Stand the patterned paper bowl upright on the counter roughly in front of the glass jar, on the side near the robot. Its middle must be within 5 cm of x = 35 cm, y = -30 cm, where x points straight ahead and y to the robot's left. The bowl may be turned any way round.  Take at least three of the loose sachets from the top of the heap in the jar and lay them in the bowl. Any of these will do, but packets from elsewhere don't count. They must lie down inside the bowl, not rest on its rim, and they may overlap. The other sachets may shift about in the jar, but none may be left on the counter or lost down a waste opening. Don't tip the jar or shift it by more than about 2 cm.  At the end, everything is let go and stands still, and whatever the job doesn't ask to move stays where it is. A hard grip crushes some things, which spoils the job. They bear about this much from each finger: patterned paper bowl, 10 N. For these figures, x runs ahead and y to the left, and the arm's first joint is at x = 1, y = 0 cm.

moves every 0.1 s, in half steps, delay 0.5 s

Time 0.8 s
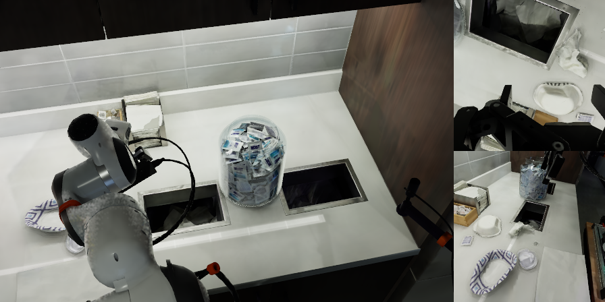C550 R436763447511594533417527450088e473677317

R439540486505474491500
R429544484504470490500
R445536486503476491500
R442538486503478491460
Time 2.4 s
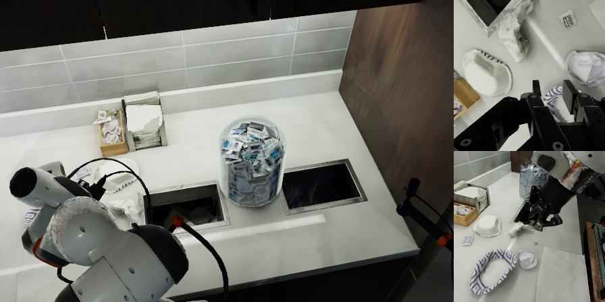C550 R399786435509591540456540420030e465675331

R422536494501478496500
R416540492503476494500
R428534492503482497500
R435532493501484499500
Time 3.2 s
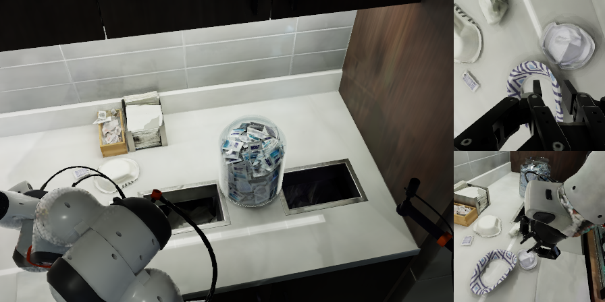C550 R379798430506590544480544413029e457677345

R466510501503492497500
R472508501503494497500
R475508500
R476506499503496497500
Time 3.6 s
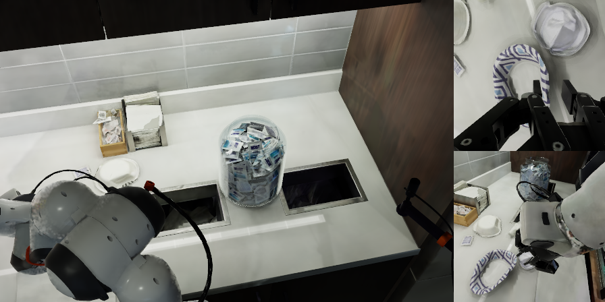C550 R373802429504590544487544411029e455678351

R477506500
R484502502
R489500503
R493496504
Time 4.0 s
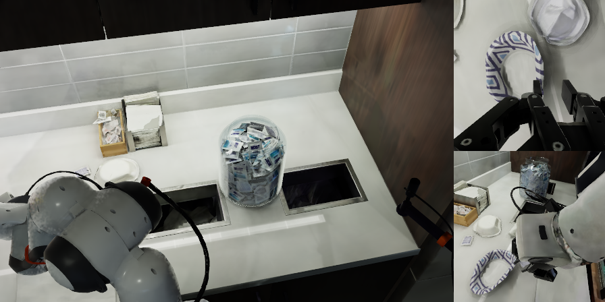C550 R369804428503590544492544411029e453679355

R496494504
R499494504
R499494504
R497496503
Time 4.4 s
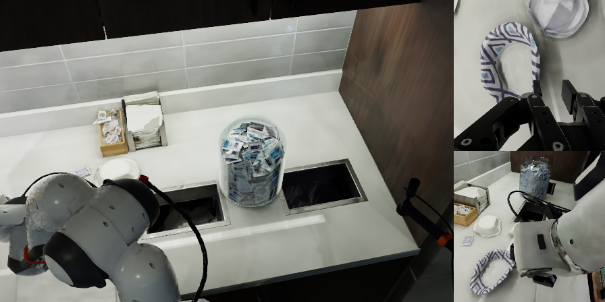C550 R366805427502590544494544410029e452680357

hold
hold
hold
hold
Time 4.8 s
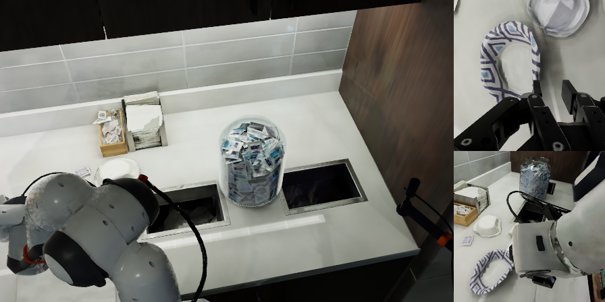C550 R366805427502589545494545411029e451680357

hold
hold
hold
R499524518
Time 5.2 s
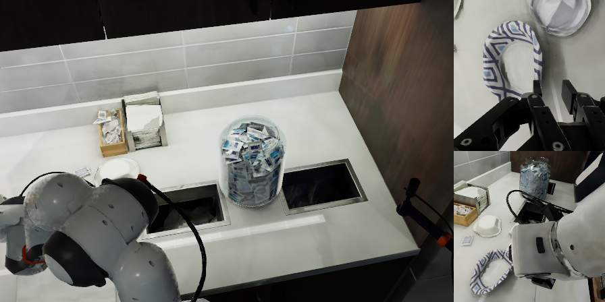C550 R366805428503589545494546411029e451680358

R496548535500498500500
R495556540
R495570543
R494576541
R492570537
R492564531
R489548523496498504492
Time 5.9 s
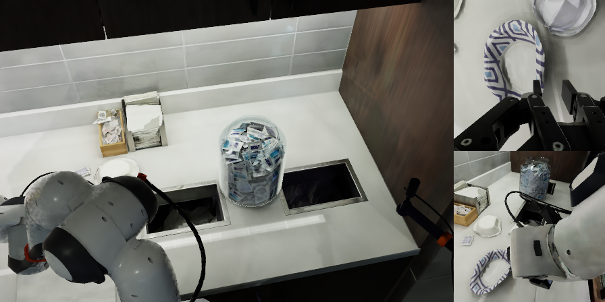C550 R366807430503588547494547412029e450681360

R488536516497498506492
R487522507497498506494
R489514503
R490510502
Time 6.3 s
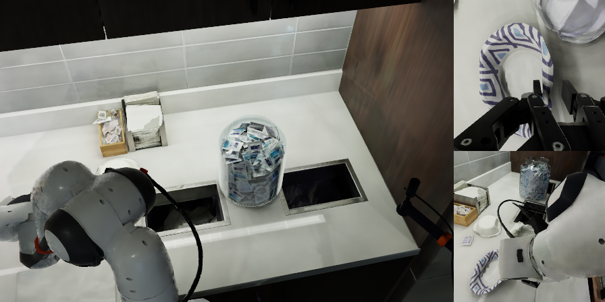C550 R367818436505588546495547412029e447686371

R492506500
R493506499499496504494
R493504499499496504494
R496504499499498504495
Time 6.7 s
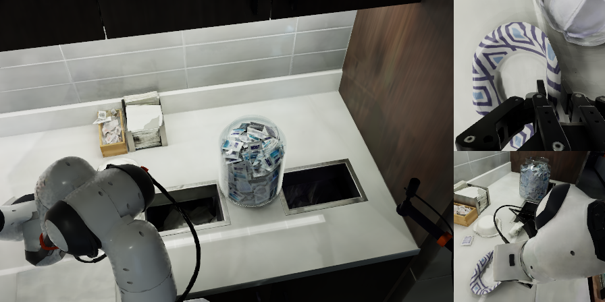C550 R366823438505589546494546411021e445689375

R496504499
hold
hold
hold
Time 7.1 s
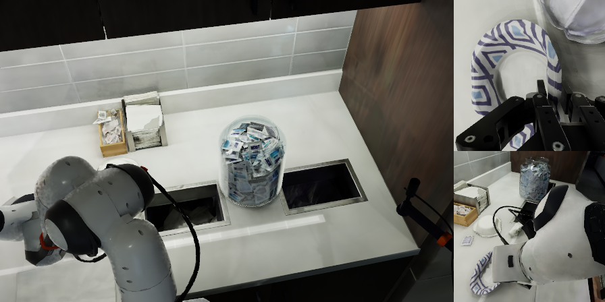C550 R366823439505589546495546411018e445690376

hold
hold
hold
R504498499506500500500
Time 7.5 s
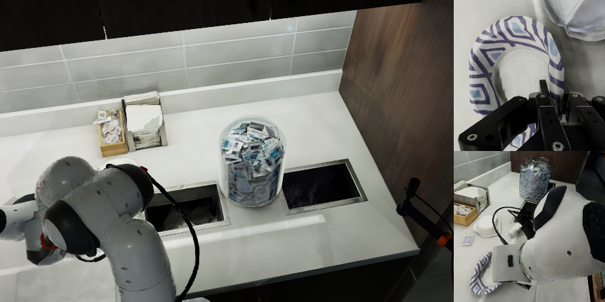C550 R365823439503589546494546411015e444690376

R504498499511500500500
R503498497516500498500
R504498496518500498500
R507494496514502497500
R511488500510502496500
R514476503506502494500
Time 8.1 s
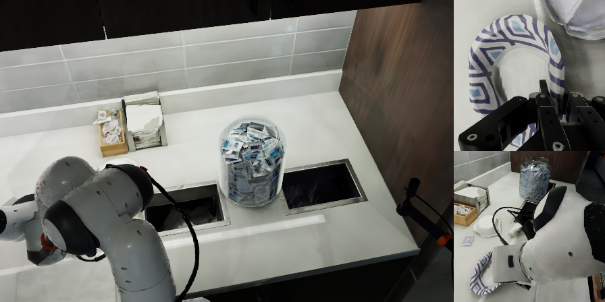C550 R365823439503588547494547412015e444690375

R514466505506502494500
R517446505506502494500
R516430504506502494500
R518414501503502494500
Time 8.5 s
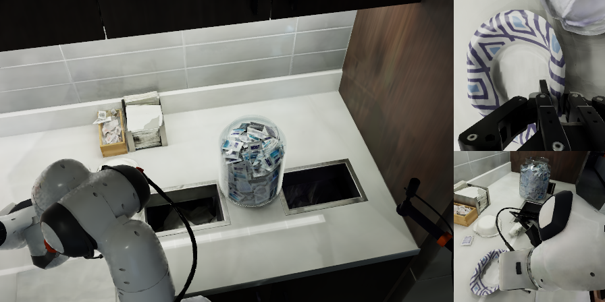C550 R363824438501585552495552415015e443690375

R521404495501502493500
R524426490500502492500
R528450488501502490500
R531476488501502490500
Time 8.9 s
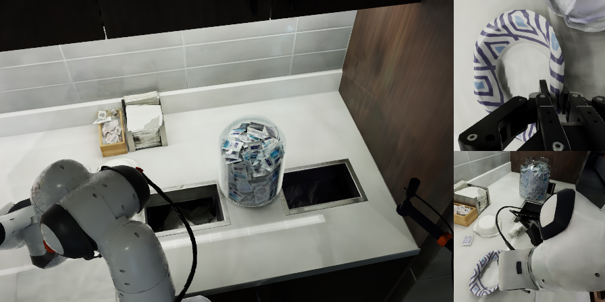C550 R363820439500584554494554416015e444688372

R528490488498502490500
R527494490497502492500
R524492492497502492500
R520490494500500494500
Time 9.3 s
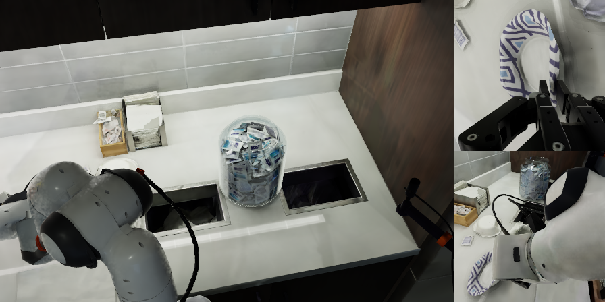C550 R362811440500584555493554416015e446685368

R513490496
R508494497
R504498499
hold
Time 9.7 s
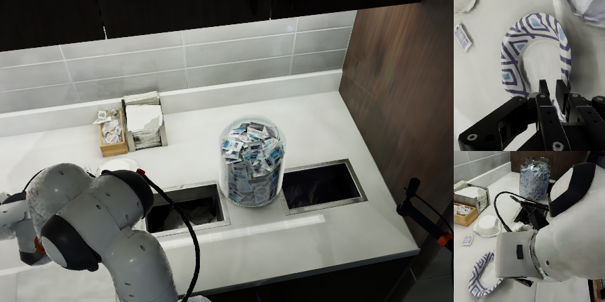C550 R364810439502584554494554416015e447684366

hold
R496502501
R496502501
R496502501
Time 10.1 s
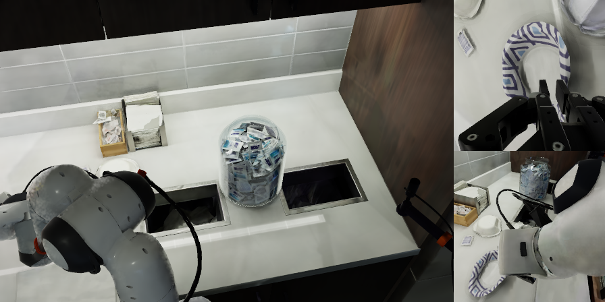C550 R365808438503584555495555416015e448683365

R496502501
R496502501
R496502501
R496502501
R494504489493496502518
R492506476486492500518
R491508466482488502516
R491510461480484503507
R495520479486488503500
R501530496492492503500
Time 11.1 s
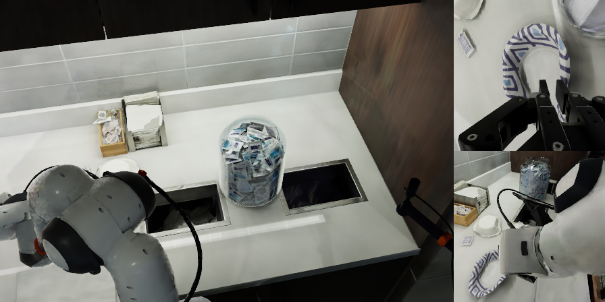C550 R366808438504584554495555416017e448683364

R500544511496496501500
R496554518497496503500
R492556523499496504500
R488552527500498506500
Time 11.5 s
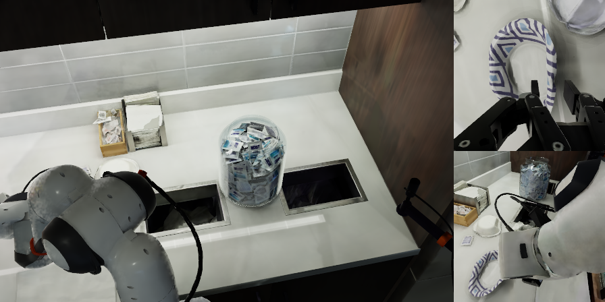C550 R364810434501588547500547412033e448683365

R485544527500498506500
R482536524500500506500
R482528522502500507500
R481526520502500507491
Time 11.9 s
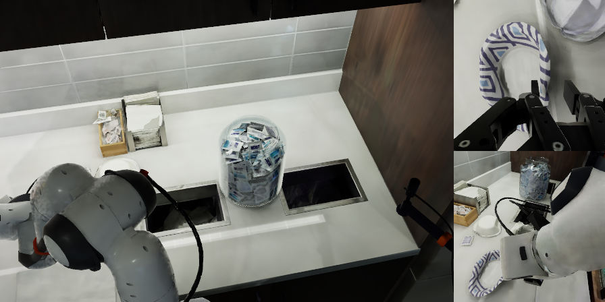C550 R366814434502589546502546411033e448684367

R482526519502500507491
R483524517502500507493
R483524517500498506500
R483522517
